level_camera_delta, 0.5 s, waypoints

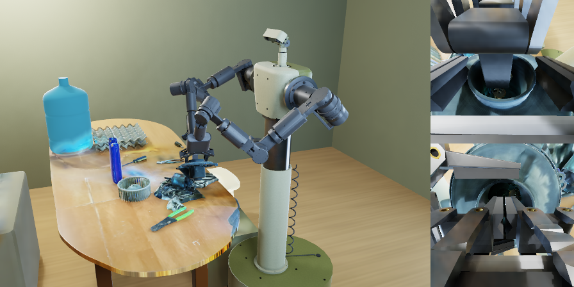R -90 677 1650, 8 87 -49, -15 50 85, 2. L -87 685 1657, -11 77 63, 99 0 17, 73. Camera 871, 0 34 94, 100 0 0

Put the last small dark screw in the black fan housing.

R504528487500500499498 L500501498499500501459
